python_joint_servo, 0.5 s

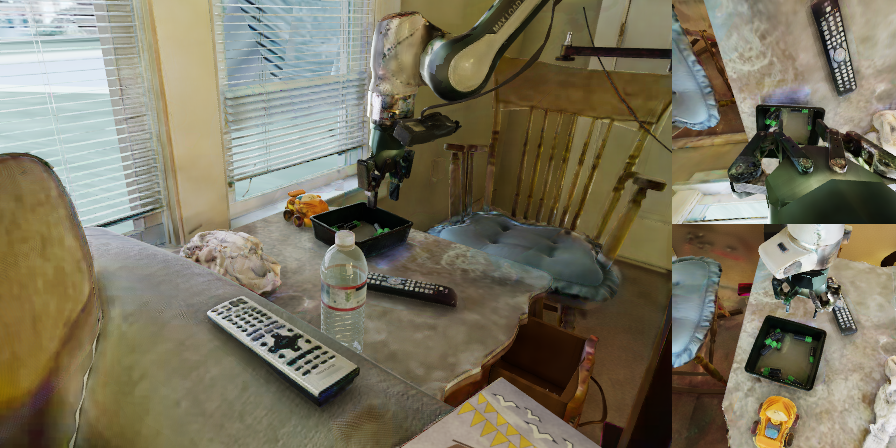R joints -41 57 42 -105 -61 139 53, 622 -4 124, 3 -3 -100, 25 97 -2, 62. Camera 222 786 449, 50 -77 -40, -83 -55 2
arm.servo_j([-0.709, 0.986, 0.725, -1.828, -1.066, 2.432, 0.917])
arm.gripper.move(0.062)

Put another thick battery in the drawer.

arm.servo_j([-0.625, 1.186, 0.692, -1.589, -1.045, 2.387, 0.836])
